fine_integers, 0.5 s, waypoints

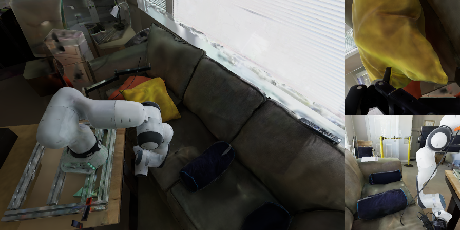R 221 295 263, 5 100 -9, -45 -6 -89, 88. Camera 363 -429 1353, 6 62 -78, 99 -10 0
22085,29540,26286,-16128,4190,3170,8780

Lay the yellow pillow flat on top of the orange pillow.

22115,31262,26059,-16118,4293,3325,8780
